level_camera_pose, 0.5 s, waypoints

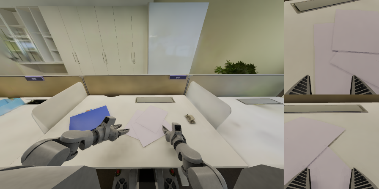R 210 558 428, 5 50 86, 100 0 -6, 68. L -136 516 390, 40 63 67, 87 -2 -50, 68. Base. Camera 582, 0 50 87, 100 0 0
R552639357505550586600500494068 L466629347540563567587498450068 B500500500

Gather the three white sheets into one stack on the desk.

L470636348540564566586500448068 B499500500
